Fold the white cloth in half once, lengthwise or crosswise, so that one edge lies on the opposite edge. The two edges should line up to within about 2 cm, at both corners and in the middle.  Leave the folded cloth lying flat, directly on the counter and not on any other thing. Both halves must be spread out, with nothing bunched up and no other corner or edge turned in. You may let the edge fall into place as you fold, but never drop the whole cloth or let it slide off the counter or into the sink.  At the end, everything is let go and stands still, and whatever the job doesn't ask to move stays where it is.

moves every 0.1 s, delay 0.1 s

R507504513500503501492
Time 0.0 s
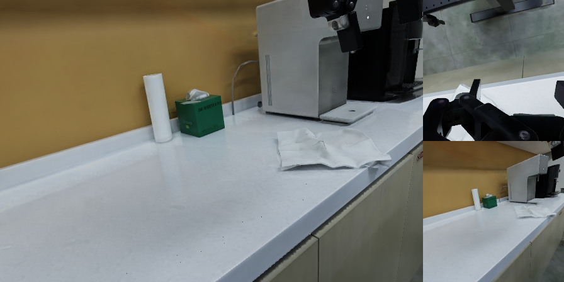C518 R548502326525597499410522462087e620406252

R513509525501506502492
R519513538501508504495
R518512535501507503500
R520513538502507503492
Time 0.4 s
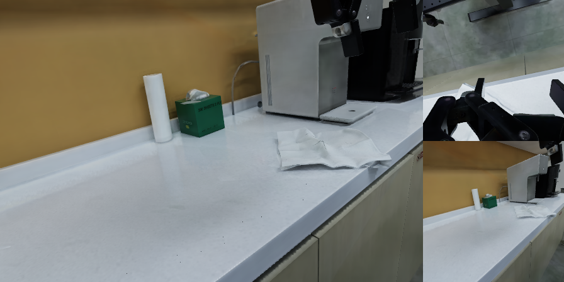C518 R551504331522597498408520467079e620405253

R520513539502507503492
R522514543502508504494
R518511535502506503500
R519513536502506503492
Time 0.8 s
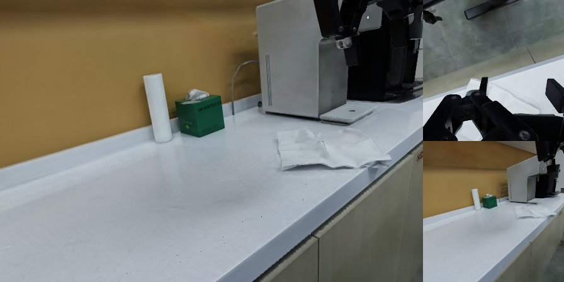C518 R556507342519598497405517475071e619405257

R519514538502506503492
R522516542502507503495
R519513535502506502500
R519515537502506502492
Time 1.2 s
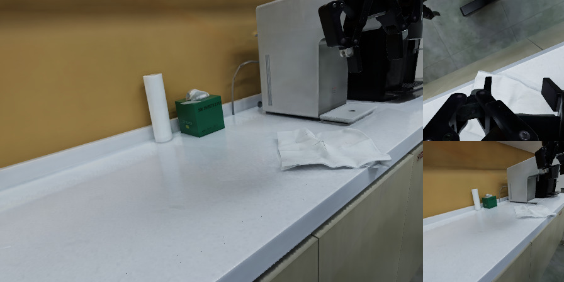C518 R562511351515599497402514483062e618405261

R518515539502506503492
R520517543502507504495
R517513537501506503500
R517515538501506503492
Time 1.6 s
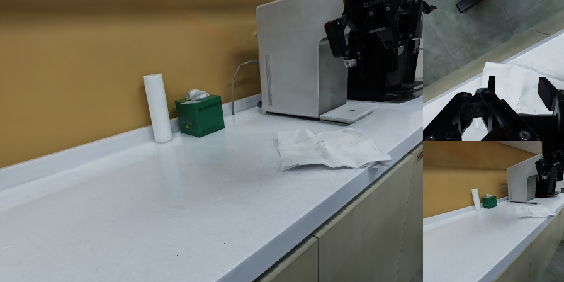C518 R567517360512599497401511491055e616405266

R516516540501507503492
R517518544502508504494
R514515537501506503500
R514518538501506504492
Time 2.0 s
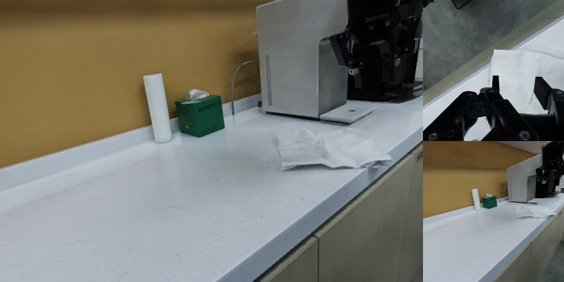C518 R573522369509600498400509498046e615406272

R513520539501507504492
R514522540501508505495
R512519535500506504500
R510519532500506504493
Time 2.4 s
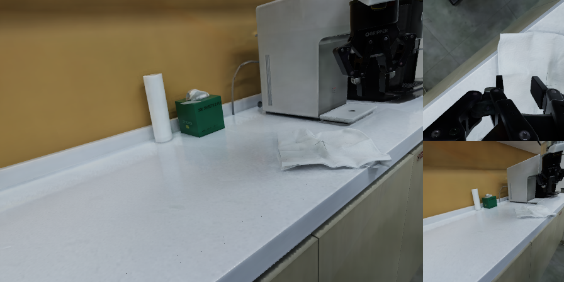C518 R577528378506600499400506506038e613407280

R507517528501505504492
R505516525501504504494
R505513522501504503500
R505511520501503503500
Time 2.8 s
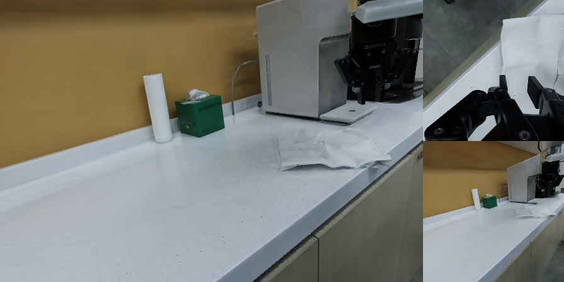C518 R580533383504600499401504511031e612409286

R504508518501503503500
R504507516500502503500
R504506515500502502500
R504505516
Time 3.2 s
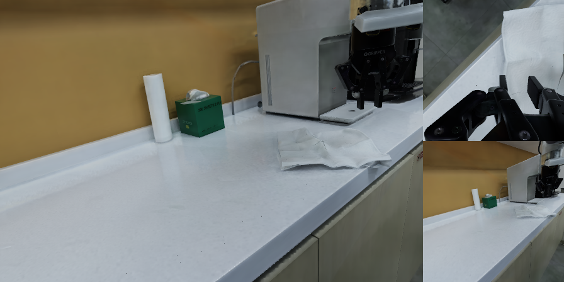C518 R581537387502600499401502514031e611410289

R503505516501502502500
R502504514
R502502512
R501500510
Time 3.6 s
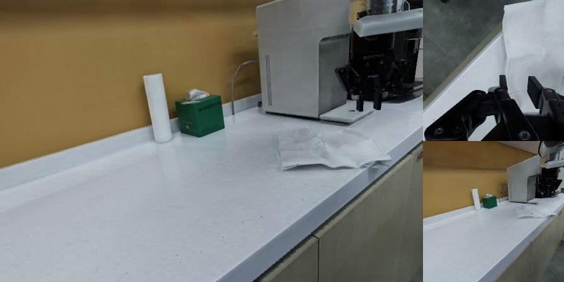C518 R582538388502600499401502516031e611411291

R501499509
R501498509
R501499508
R501499507
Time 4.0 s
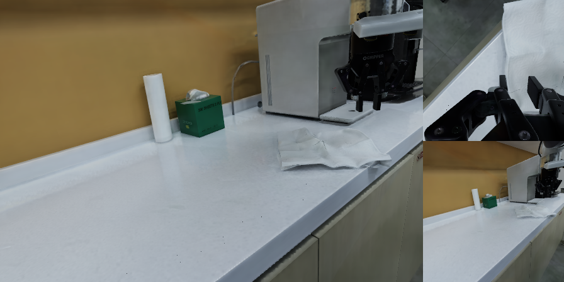C518 R582538389501600500401501516031e610411292

R501500505
R500500503
hold
hold
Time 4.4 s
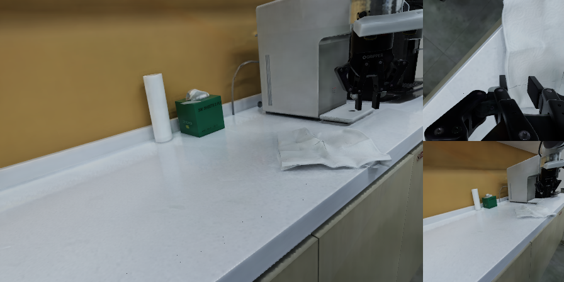C518 R582538391500600500401500516031e610412293

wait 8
R499514496
R500528493500499500500
R500530493
R499535493
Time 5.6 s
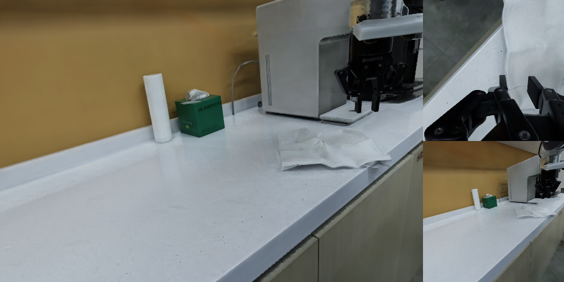C518 R582541391500600500401500516031e610412294

R499533494
R498530495
R499527496
R499522496
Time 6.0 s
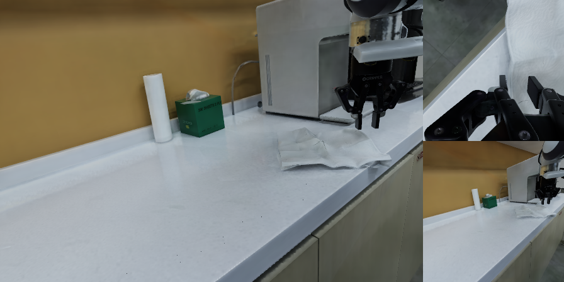C518 R582550390501600500401501516031e608415299

R499518497
R499515497
R499513496
R499512496
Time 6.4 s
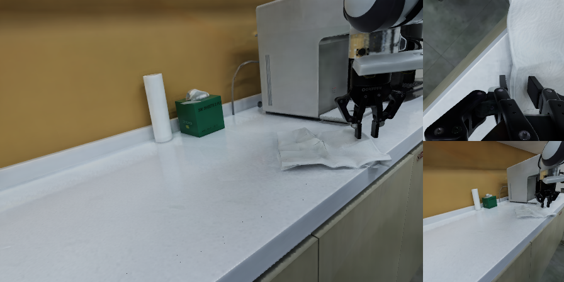C518 R583555390501600500401501516031e608416301

R499510496
R499510496
R499509496
R499507496500499501469
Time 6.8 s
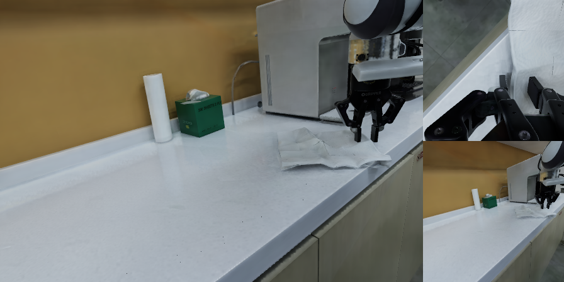C518 R583558390501600500401501516031e607417303

R499505496500499501469
R499503497500499501472
R499503497501500500481
R499502497501500500491
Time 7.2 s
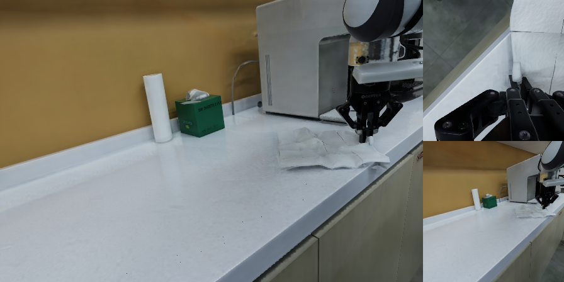C518 R582559390500600499401500515009e607418304

R500502497500500500491
R500502497500500500491
R501501497
R501501498
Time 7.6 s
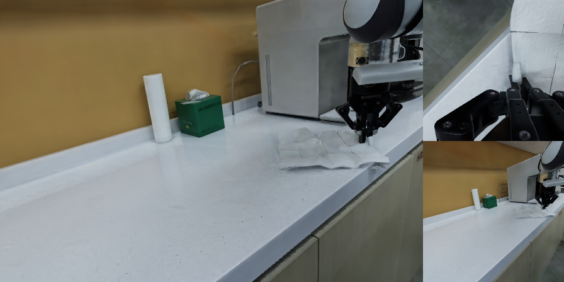C518 R582559389500600500401500515009e607418304

R501501498
R501500498
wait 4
R500486500
R499472501
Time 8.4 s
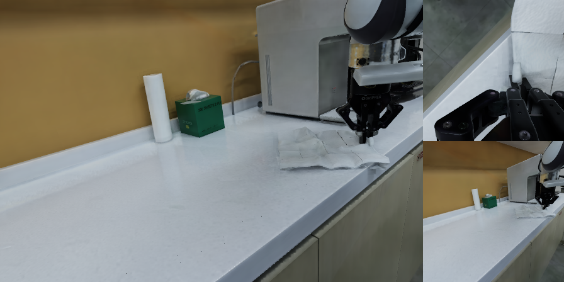C518 R582560389500600500401500515008e607418304

R496450503500500498491
R494431503499500496491
R490416505498500491491
R487409506498501486491
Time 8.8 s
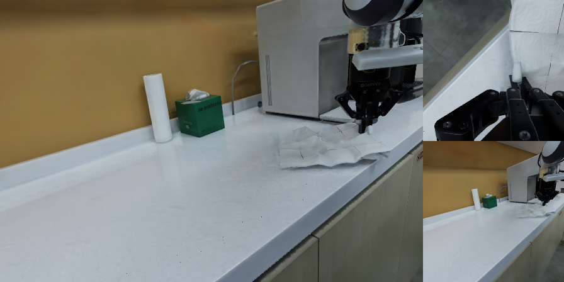C518 R581550390501600500401501514008e608415299

R484408507497501482491
R482411508497501480491
R481421511497501480491
R480430514498502480491
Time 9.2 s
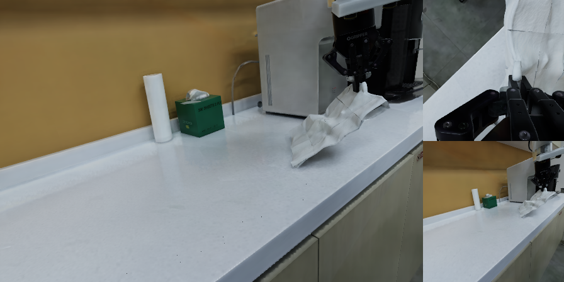C518 R577524390516599497402516513008e609411290

R486453513499502485491
R491474513499502490491
R497490512499502494491
R501497511499502495491
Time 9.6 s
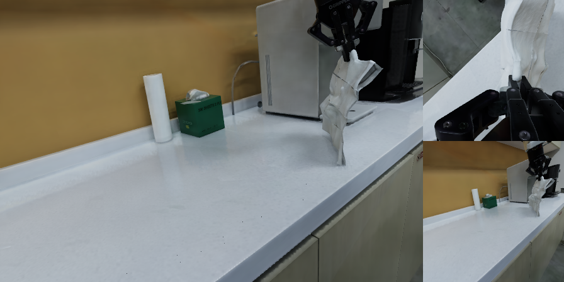C518 R572510391527596497405527512008e606411290

R501498509499502496491
R501496508500502496491
R500494508500502497491
R499494506
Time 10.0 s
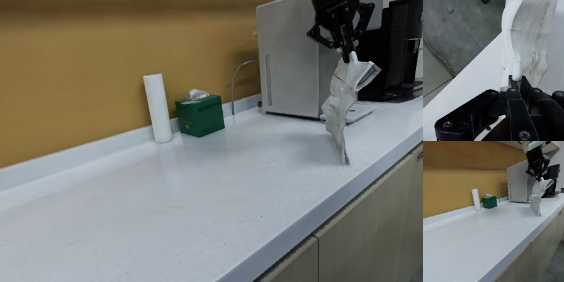C518 R573511392530595495406530513008e605412292

R498496503
R499498501
hold
hold
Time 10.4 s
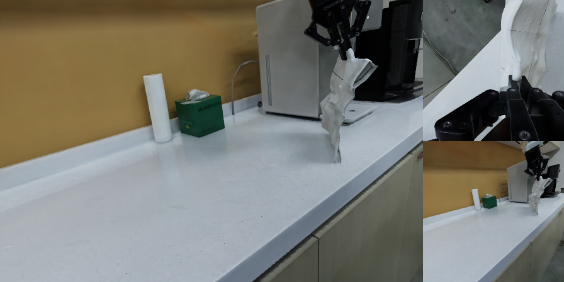C518 R572510394531595495406532514008e604413294

hold
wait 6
R488506500500500499491
R477512502499500497491
R466522504499500497491
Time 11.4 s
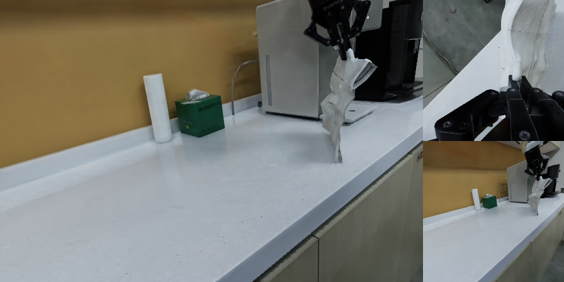C518 R572510394531595495406532514008e603414294

R460529508
R463529510
R465532512500500501491
R466533514501500504491
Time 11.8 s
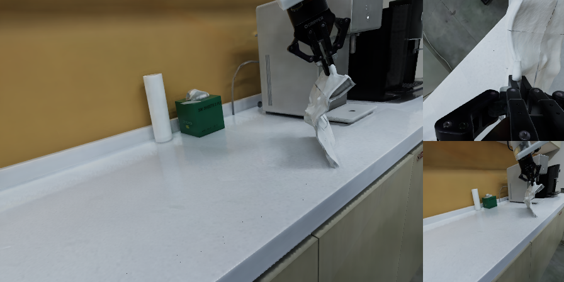C518 R562518393534594494407534513008e599417299

R467531514502500506491
R470536513503501510491
R471541510502501512491
R475540507502501513491
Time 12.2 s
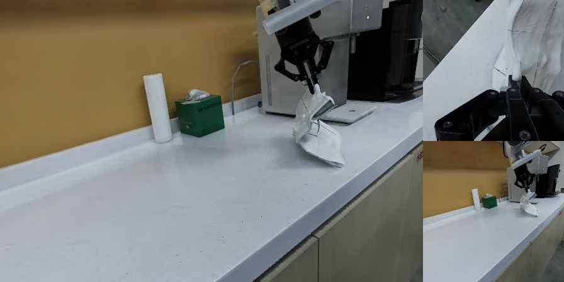C518 R556526395532595496406532513008e595420303

R487544503502501514491
R496547501502501516491
R502542499501501515491
R509536497501500515491
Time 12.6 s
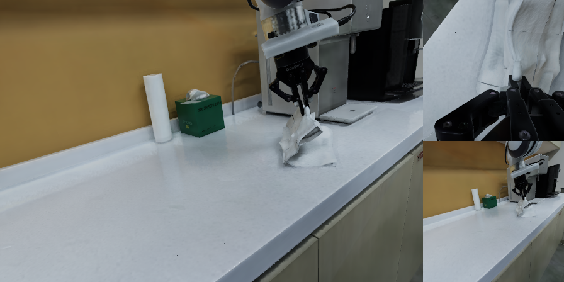C518 R551540397521598498403521515008e595423306

R511529496501500514491
R511523495501499513491
R510518494501499511491
R506511495501499509491
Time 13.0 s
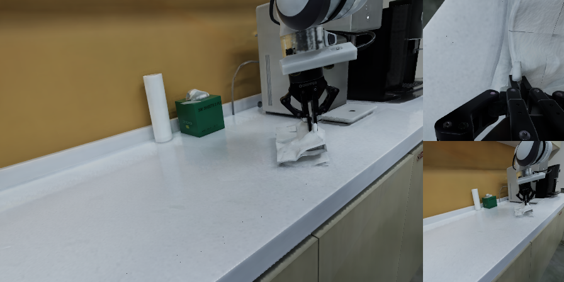C518 R555550397511599498402511515008e597423308

R504507495501499508491
R503504495501499507491
R503503495501499507491
R504503495501499507491
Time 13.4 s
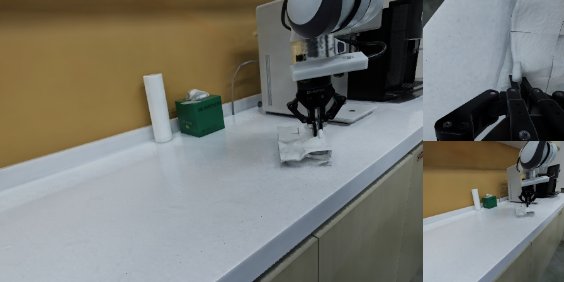C518 R558554397507600498401507515008e599423309

R505502495501499507491
R505502496502500506491
R504500496502500506491
R502498496501500505491
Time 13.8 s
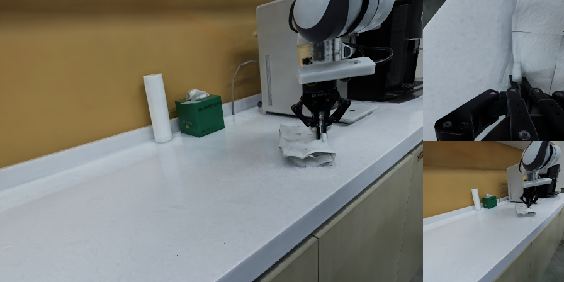C518 R560556396504600499401504515008e600423309

R500496496501499504491
R499495496501499504491
R498494496501499504491
R498494497501499504491
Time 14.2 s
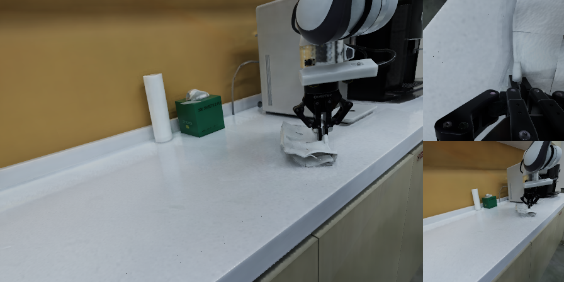C518 R560557396503600499401503515008e600423309

R500495497501500503491
R501496498
R501498498
hold
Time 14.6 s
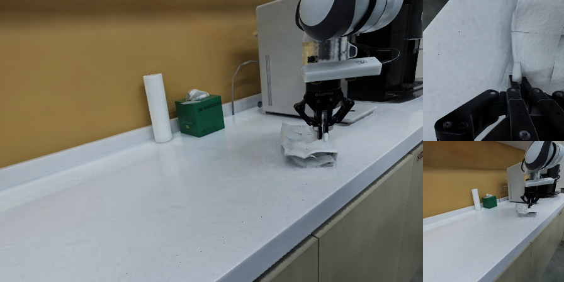C518 R560556396501600500401501515008e602422308

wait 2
R499501501
R499501502
R499501502
R499501502
R499501502
R499501502
R499501502
R499501502500500500514
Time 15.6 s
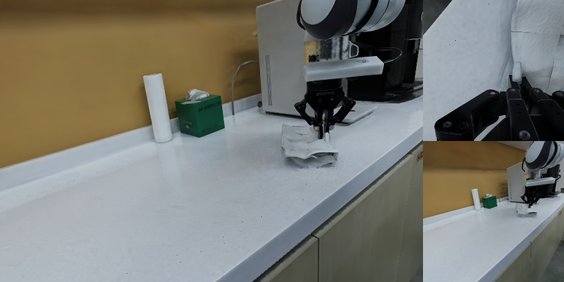C518 R560555395500600500401500515008e602421308

R499501502500500500514
R499501502500500500514
R499501502500500500505
R499501502
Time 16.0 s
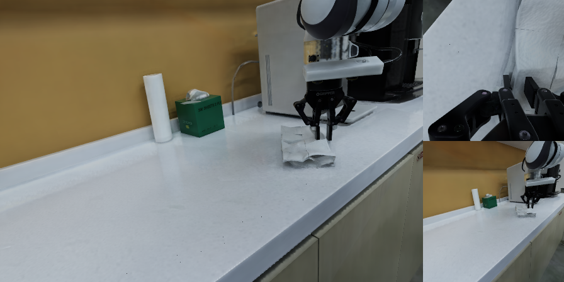C518 R560555395500600500401500515023e602421308

R499501502
hold
hold
hold
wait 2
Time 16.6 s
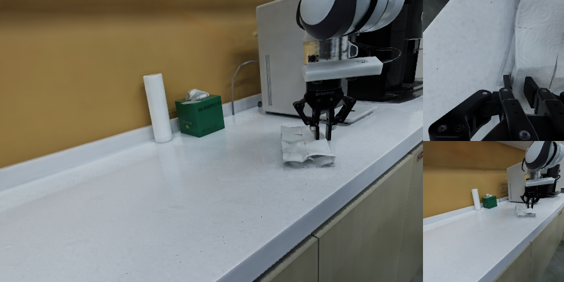C518 R560555395500600500401500515022e602422308

R500477499500500500506
R500454497500500500506
R500431494500500500537
R502414488499499499533
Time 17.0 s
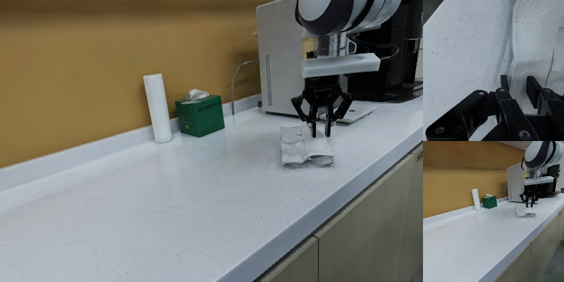C518 R559551397500600501401499515029e602421307

R503431485499499499540
R504430482499499499540
R504431480498499499538
R504449483498499499530
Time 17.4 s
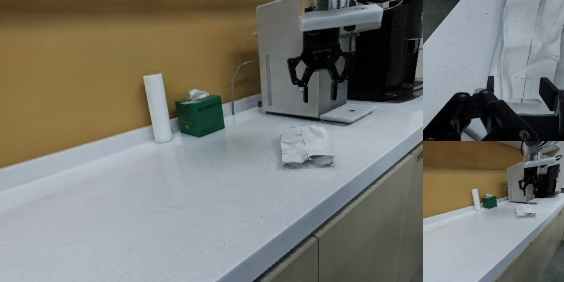C518 R558530397500600502401499515062e605415298

R504465486498499499521
R504483488498500499512
R504495489
R504498491
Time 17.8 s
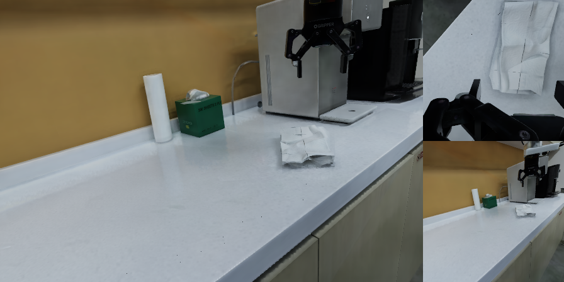C518 R558520395500600502401499515087e607412292

R504498491
R503498493
R503497494
R502497496
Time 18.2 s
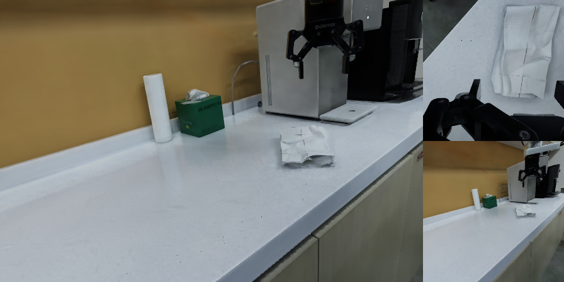C518 R559520394500600500401500515087e607412292

R502497497
R501498498
R501499498
R501501498
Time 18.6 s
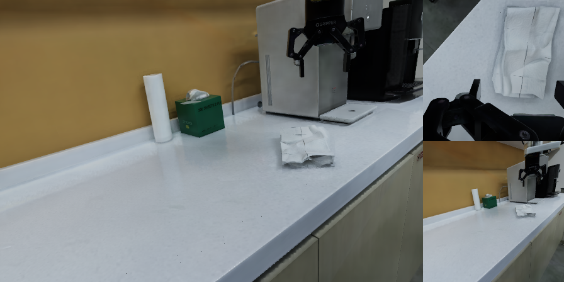C518 R559519393500600500401501515087e607412292

R501501498
hold
hold
hold
